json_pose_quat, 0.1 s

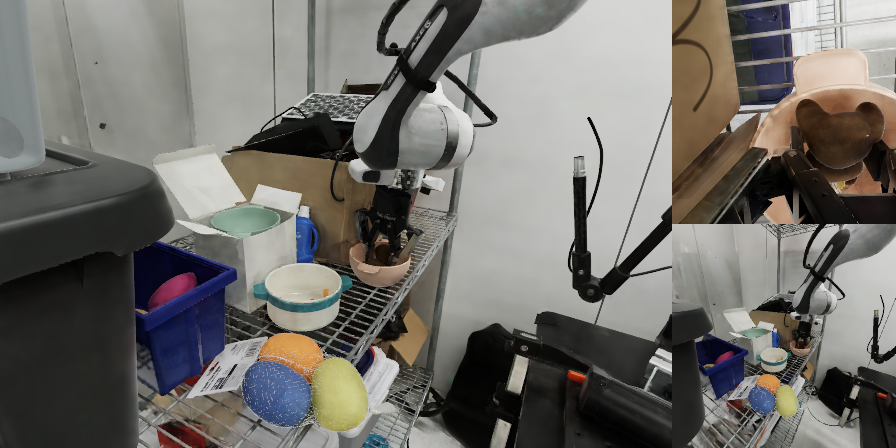R 641 -280 30, 12 0 -99, -99 1 -12, 45. Camera 345 349 372, 50 -79 -36, -83 -55 3
{"arm": {"position": [0.641, -0.280, 0.030], "rotation": [0.042, -0.701, 0.711, -0.042], "gripper": 0.045}}

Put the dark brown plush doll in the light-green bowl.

{"arm": {"position": [0.635, -0.279, 0.042], "rotation": [0.038, -0.698, 0.714, -0.037], "gripper": 0.020}}
